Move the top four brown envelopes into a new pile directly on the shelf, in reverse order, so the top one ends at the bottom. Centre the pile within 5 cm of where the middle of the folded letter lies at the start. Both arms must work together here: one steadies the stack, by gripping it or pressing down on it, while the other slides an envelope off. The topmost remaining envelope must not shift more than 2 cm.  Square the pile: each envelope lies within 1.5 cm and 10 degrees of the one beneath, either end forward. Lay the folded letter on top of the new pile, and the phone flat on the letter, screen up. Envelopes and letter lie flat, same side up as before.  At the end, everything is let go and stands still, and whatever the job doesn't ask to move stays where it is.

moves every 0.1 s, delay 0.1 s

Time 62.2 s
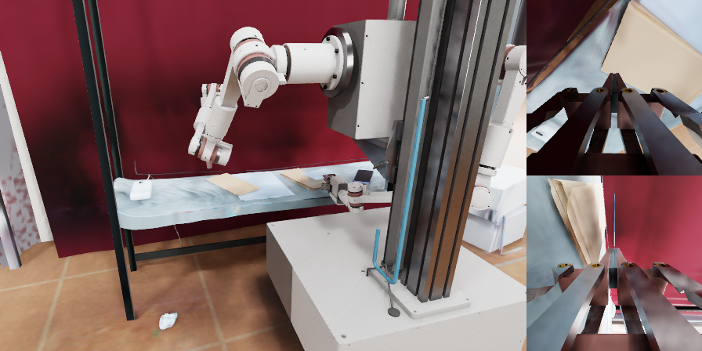C519 R562618583487502599500400502000e654596474 L441613595499600500593501462000e446569516

R466497533496501500500
R469501531494501500500
R481505520491501499500e481498521
R491510509488501498500e493500513
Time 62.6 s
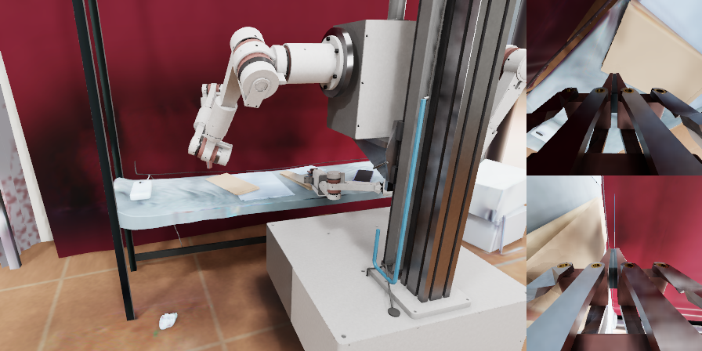C519 R549619595488511599499401511000e640595485 L441613595499600500593501462000e446569516

R497504504494500500500
hold
hold
hold
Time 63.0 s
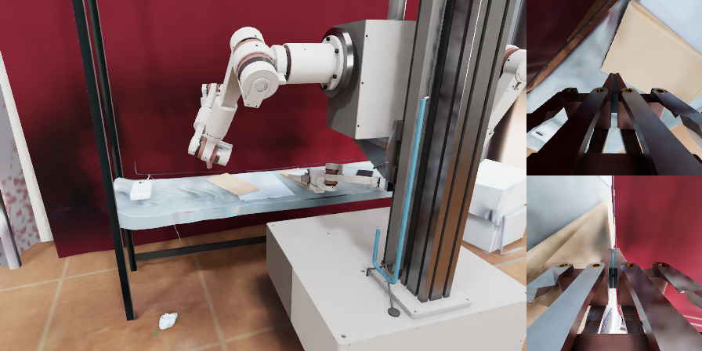C519 R547621597488519598498402519000e638595487 L441613595499600500593501462000e446569516

hold
R500497500499500500514
R500494501498500500513
R500497501496500499513
R500502500494500499505e502503509
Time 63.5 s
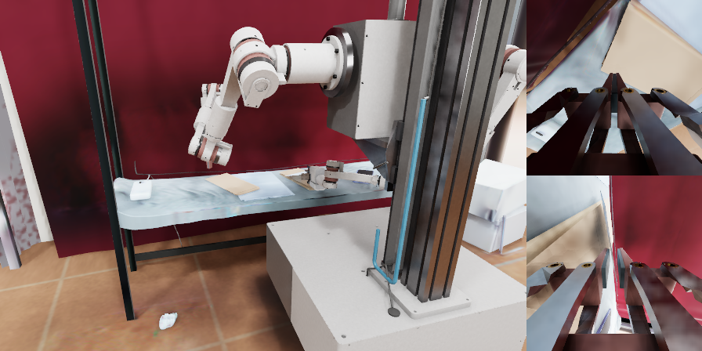C519 R547619598488521597498402520012e638595487 L441613595499600500593501462000e446569516

R501503495493500500506e505504510
R501501491493500499500
R503501482496500499500
R504500473e511504498
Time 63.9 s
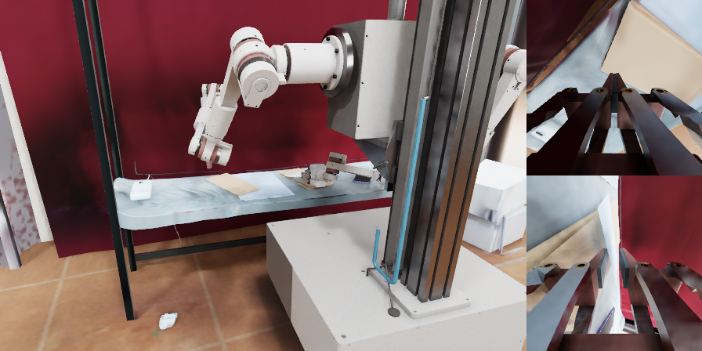C519 R548620595489530595496405530017e639595488 L441613595499600500593501462000e446569516

R502490479500500500505e510505505
R501479489500500500505
R509474505496500500512
R517474518493500499510e507504511
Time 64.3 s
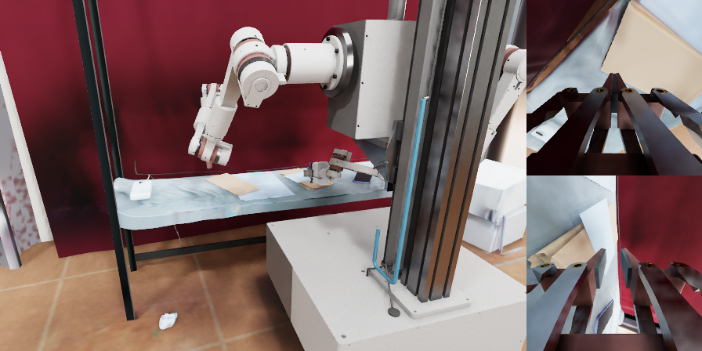C519 R549615588489532594496405532022e642596487 L441613595499600500593501462000e446569516

R530479530489500499518e510507523
R537482539486499498514
R542487535483495494518
R542494528480490491511e508506544
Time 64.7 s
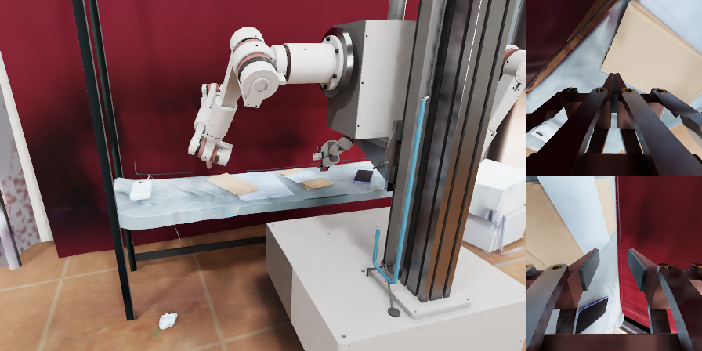C519 R561607599488551585490414550043e644598494 L441613595499600500593501462000e446569516

R544502521478485486513e512506562
R546504519477480482508
R547508515476477481511
R546509513475477481507e508488579
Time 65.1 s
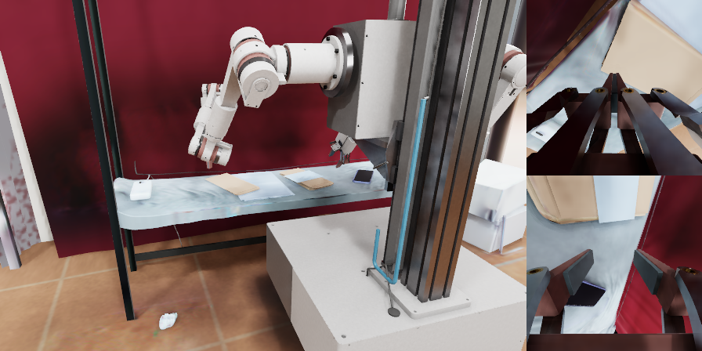C519 R580610605485581557455443569058e647598517 L441613595499600500593501462000e446569516

R546509513475477481511e511482581
R547509514475477480508
R547510513475477480511
R546511511475477480507
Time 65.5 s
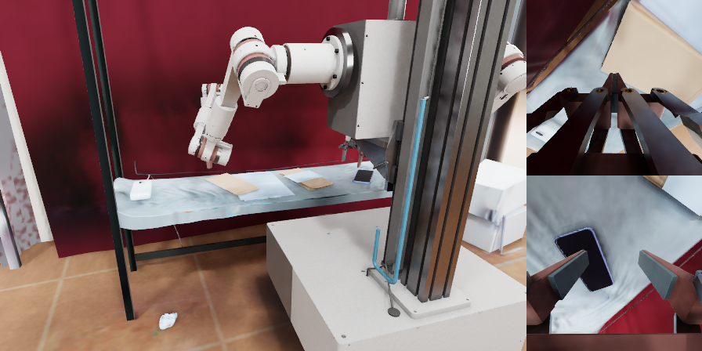C519 R600616608499599516419489558069e650591547 L441613595499600500593501462000e446569516

R534516510482483485507
R523519508488489490500
R511519502494495495500
R504518500
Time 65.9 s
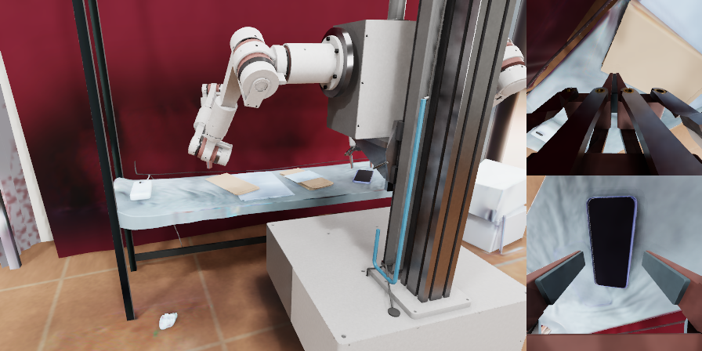C519 R613622612517598494409518537076e653583562 L441613595499600500593501462000e446569516

R501510499
R500503499
hold
hold
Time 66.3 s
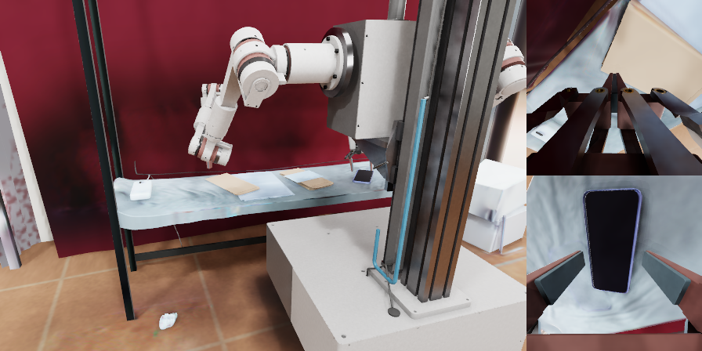C519 R613626612517598493409519537076e653584561 L441613595499600500593501462000e446569516

hold
R502503501500501500500
R503505503500503500500
R502507502
R501508501499501500500
R501508500
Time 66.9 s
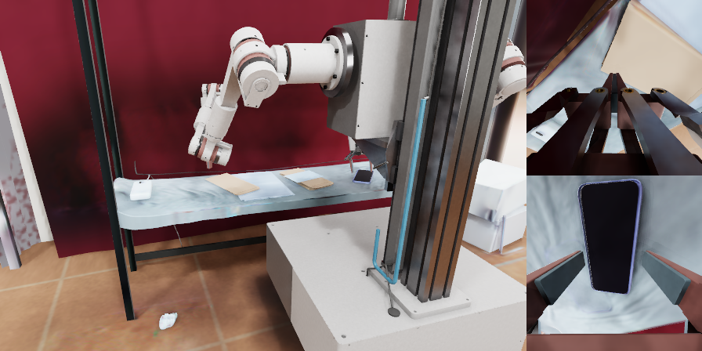C519 R614628613517598493410519539076e654584561 L441613595499600500593501462000e446569516

R501508500
R500505500
hold
hold
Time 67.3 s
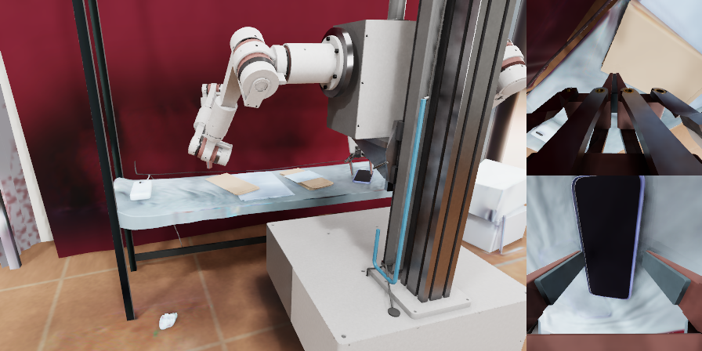C519 R614630613517598492410519539076e654585560 L441613595499600500593501462000e446569516

hold
R500501500
hold
R500502500
R500503500
R500503500
R500502500
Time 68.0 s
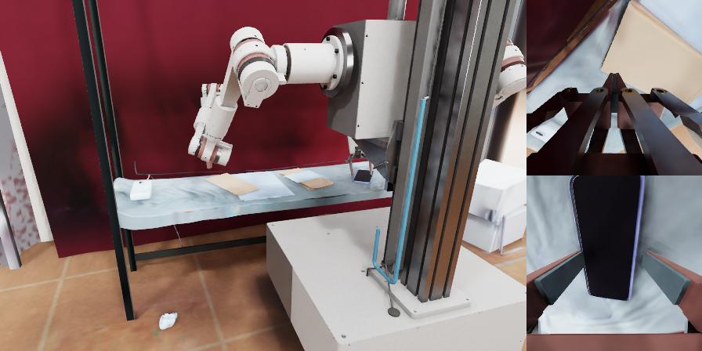C519 R614631613517598492410519539076e654585560 L441613595499600500593501462000e446569516

R500502500
R500502500
R500503499
R500503499
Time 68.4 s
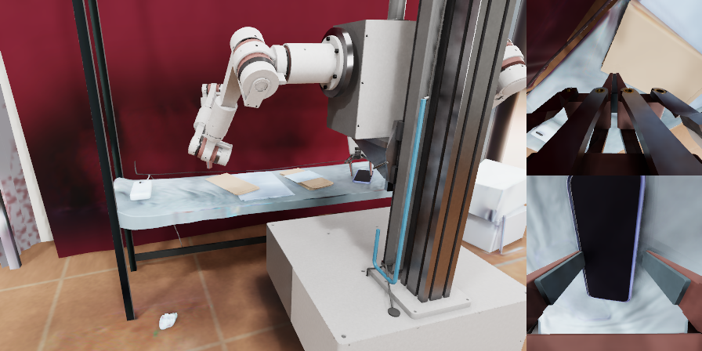C519 R614632613517598492410519539076e654585560 L441613595499600500593501462000e446569516

R500500500
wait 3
R504499498
R508499496
R510500496
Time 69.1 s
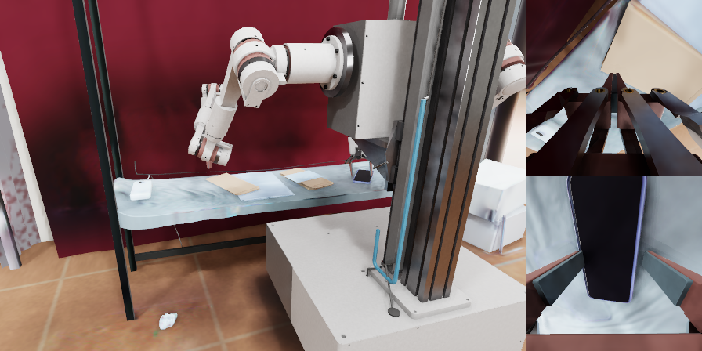C519 R615632613517598492410518539077e655585559 L441613595499600500593501462000e446569516

R510500496
R506501497502500503500
R502502499503500506500
R501504499503500508500
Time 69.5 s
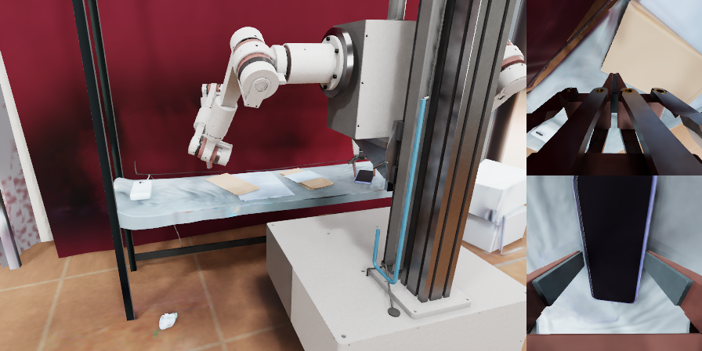C519 R617632611514599494409515540077e659588557 L441613595499600500593501462000e446569516

R501505500504500509500
R501504500504501508500
R502504499503501507500
R501501499501500503500
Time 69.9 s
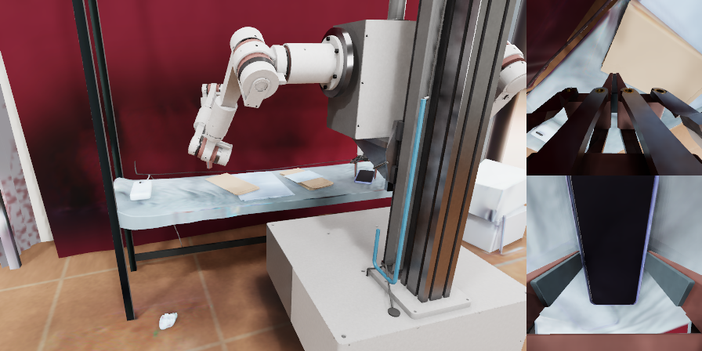C519 R617634612501600500409501541078e664592551 L441613595499600500593501462000e446569516

hold
hold
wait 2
R501500500500500500490
R501500500500500500490
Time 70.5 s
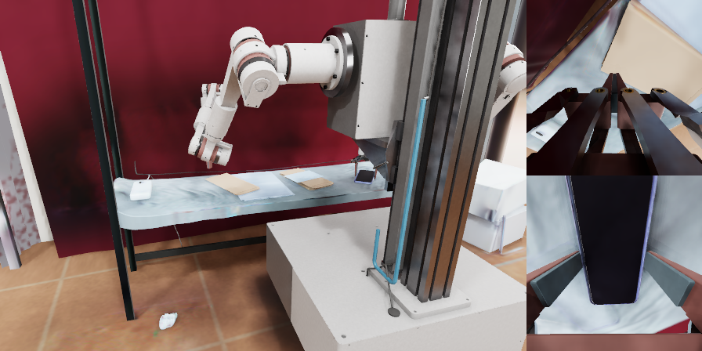C519 R617633612499600501409499541078e665592550 L441613595499600500593501462000e446569516

R500500500500500500490
hold
hold
R501492500
R501484500
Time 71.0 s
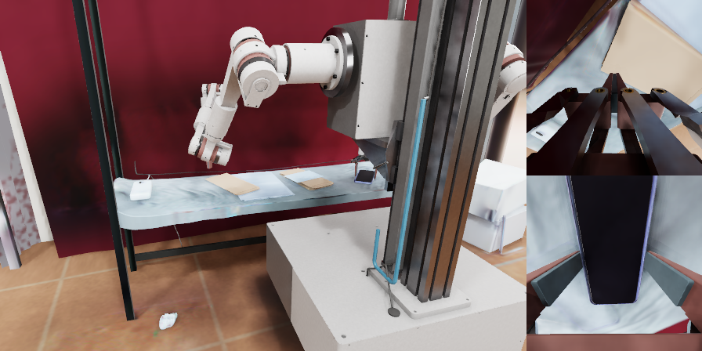C519 R618633611499600500409499541078e665592550 L441613595499600500593501462000e446569516

R494477500500501500490
R488473500500502500490
R468481498501507501490
R451490496501511501490
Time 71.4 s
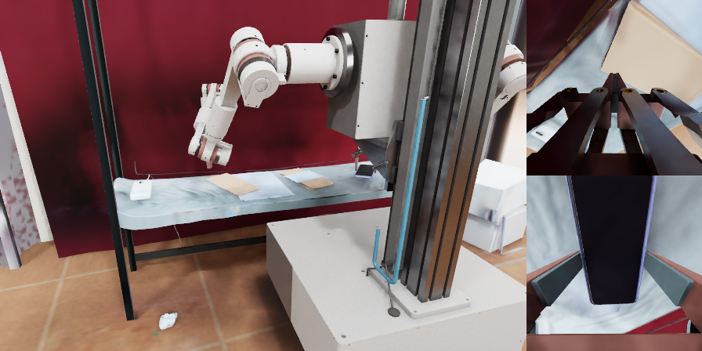C519 R615625611501600500410501544078e660590553 L441613595499600500593501462000e446569516

R441494493500512501490
R436496493500513501490
R435498492500513500490e457484502
R434497492500513500490e459480504
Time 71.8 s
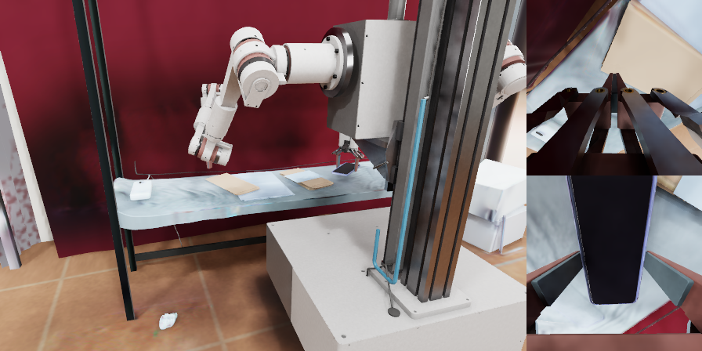C519 R590623608500600500422500562078e641585553 L441613595499600500593501462000e446569516

R435497493500513500490
R435497493500513501490
R437498492499512501490
R436496492500513500490e465468509
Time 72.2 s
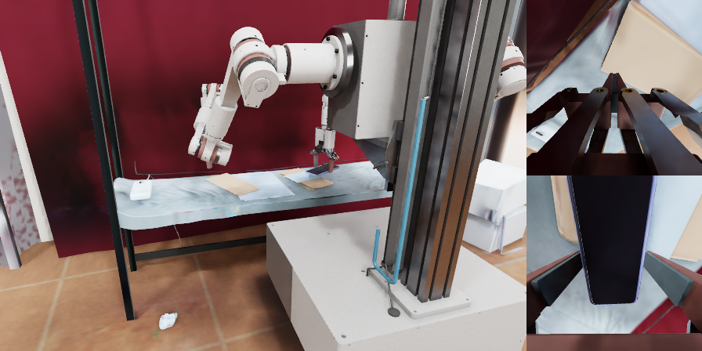C519 R563623606500600500436500577078e624576553 L441613595499600500593501462000e446569516

R451502493500510500490e478475511
R470510496500505500490
R485512499
R496514500
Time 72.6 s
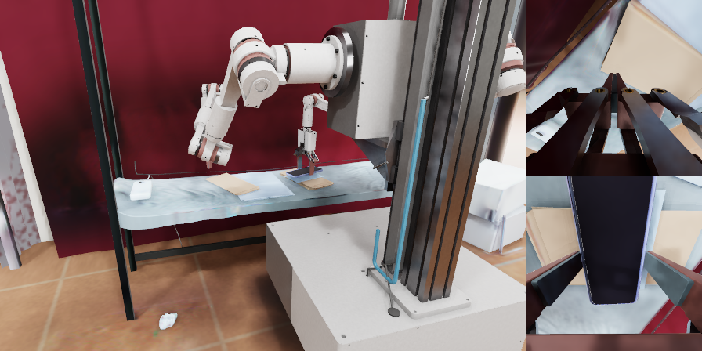C519 R546626604500600500447500585078e615567555 L441613595499600500593501462000e446569516

R500509499
R500502499e504500506
Re503499506
R501499502
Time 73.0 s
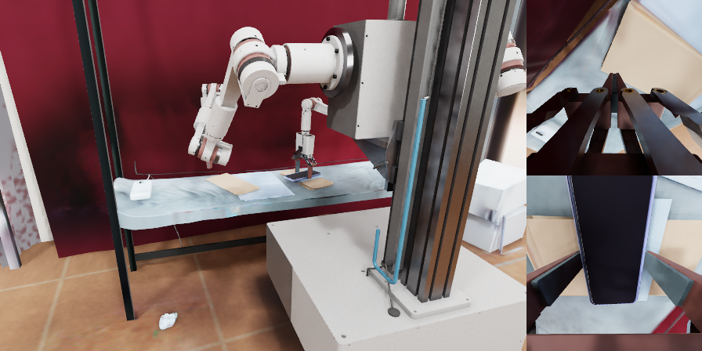C519 R544629603499600499447500585078e615567555 L441613595499600500593501462000e446569516

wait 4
R500501500
R500502500
R500503500
R500503500
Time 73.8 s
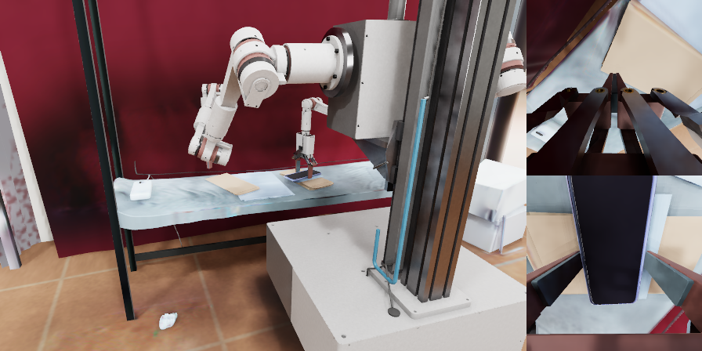C519 R544629603499600500447500585078e615567556 L441613595499600500593501462000e446569516

R500503500e505499508
R500503500e506499510
R502502503
R500500500
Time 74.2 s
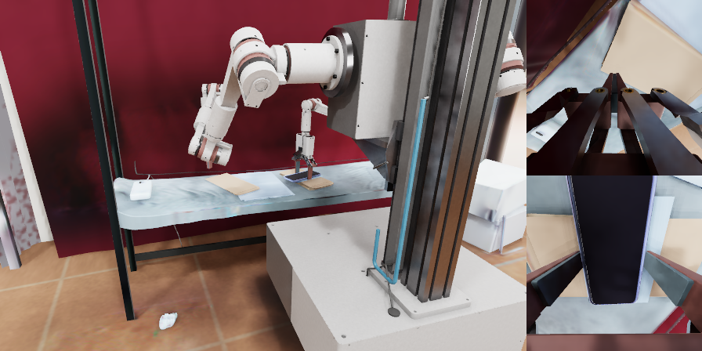C519 R544629603499600499446500584078e617567558 L441613595499600500593501462000e446569516

hold
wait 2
R500502500500500500514
R500502500
R500501500
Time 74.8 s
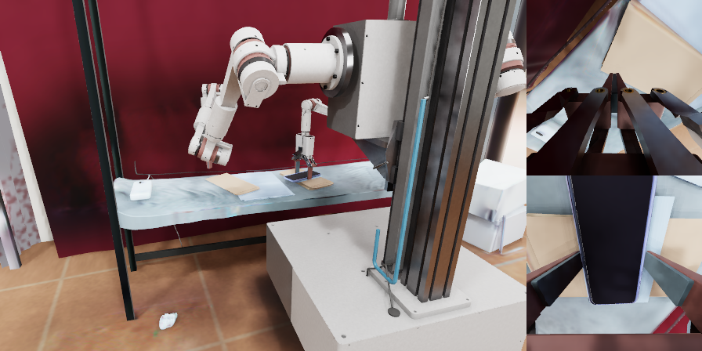C519 R544630603499600500447500585078e617567558 L441613595499600500593501462000e446569516

R500502500
R500503500e505499506
Re505499508
R502500502
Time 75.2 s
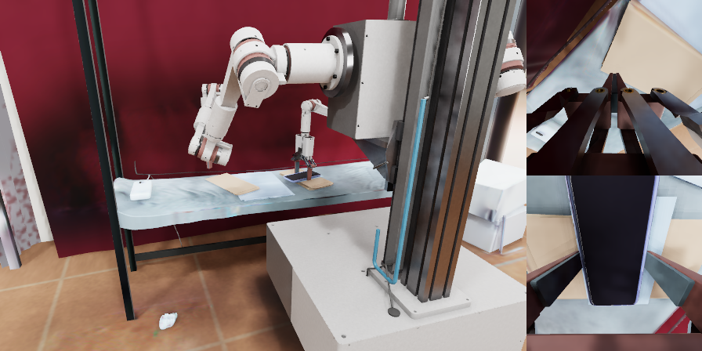C519 R544630603499600500447500585078e618567559 L441613595499600500593501462000e446569516

hold
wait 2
R500502500
R500503500
R501502500
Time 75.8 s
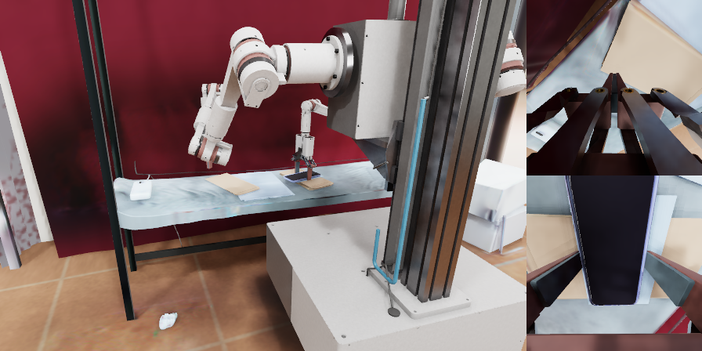C519 R544630603499600500447500585078e618567560 L441613595499600500593501462000e446569516

hold
hold
hold
R500501500
R500502500
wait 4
R500496500
R500491500
R500484501
R499479500
R499468501
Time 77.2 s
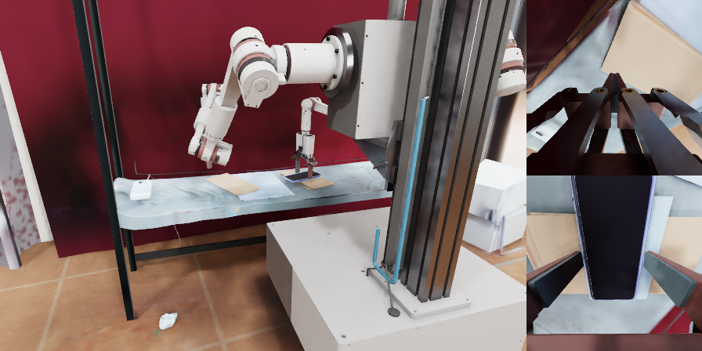C519 R545627603500600500447500585079e618566561 L441613595499600500593501462000e446569516

R499460500e499486514
R499469501e500488513
R500478502
R500489502
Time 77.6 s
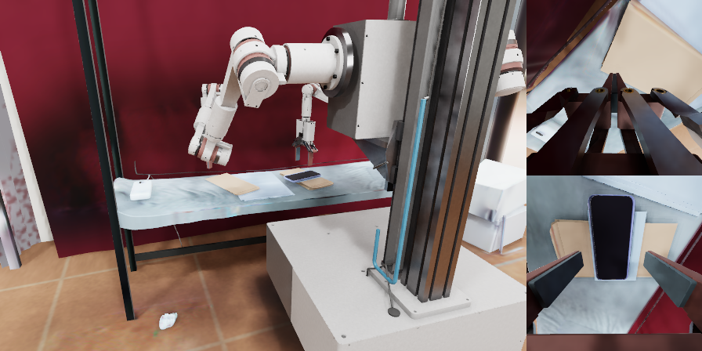C519 R544613604499600500447499585079e617562565 L441613595499600500593501462000e446569516

R499497501
hold
hold
hold
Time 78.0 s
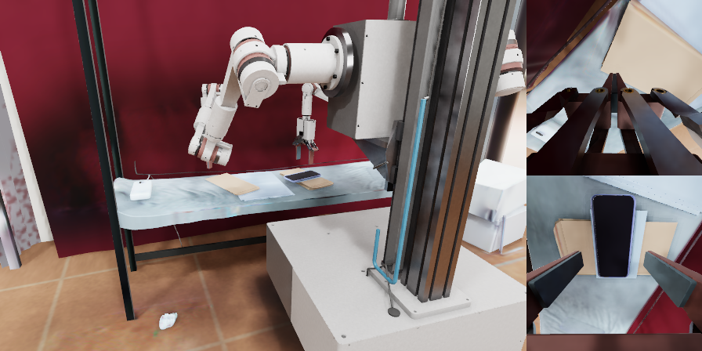C519 R545612603500600500447500585079e617561565 L441613595499600500593501462000e446569516

hold
hold
hold
hold
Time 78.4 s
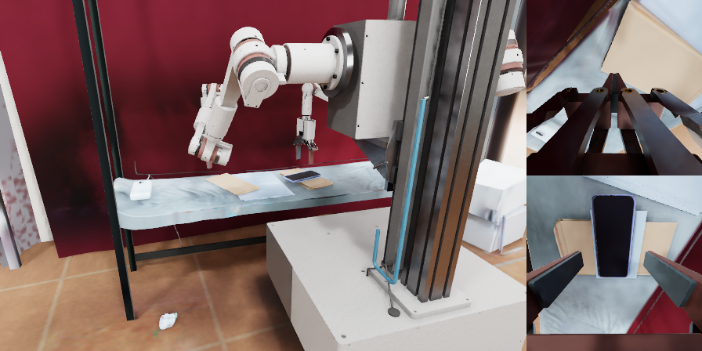C519 R545612603500600500447500584079e617561565 L441613595499600500593501462000e446569516

hold
hold
hold
hold
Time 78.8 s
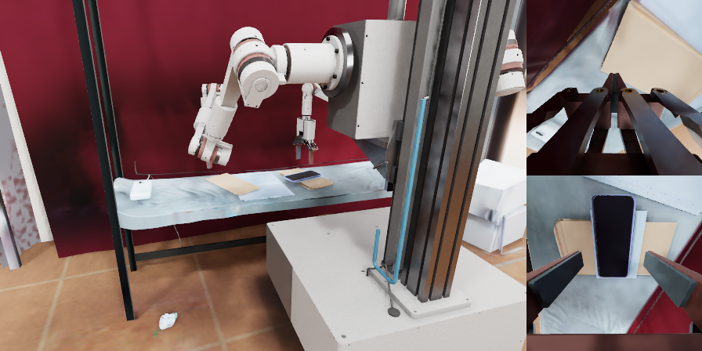C519 R545612603500600500447500584079e617561565 L441613595499600500593501462000e446569516

hold
hold
hold
hold
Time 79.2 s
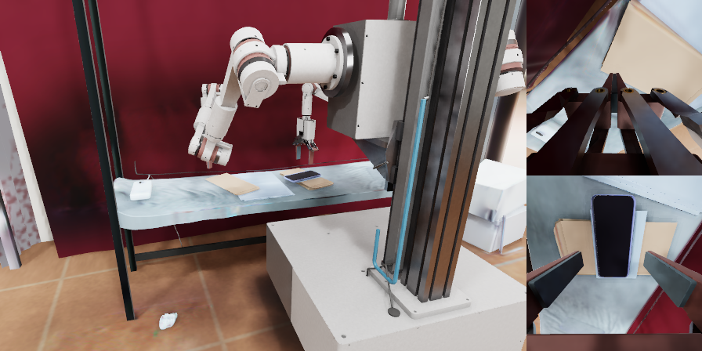C519 R545612603500600500447500584079e617561565 L441613595499600500593501462000e446569516

done
